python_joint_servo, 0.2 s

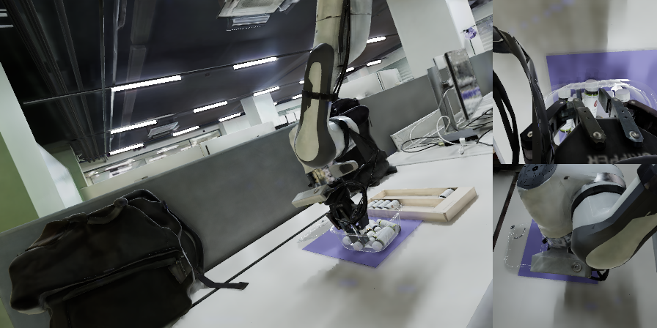R joints 3 36 3 -119 0 144 101, 525 54 33, -19 0 -98, 98 -12 -19, 29. Camera 70 572 362, 85 -52 -5, -50 -79 -37
arm.servo_j([0.046, 0.620, 0.054, -2.075, 0.001, 2.517, 1.760])
arm.gripper.move(0.029)

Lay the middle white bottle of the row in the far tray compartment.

arm.servo_j([0.067, 0.687, 0.036, -2.022, -0.013, 2.546, 1.781])
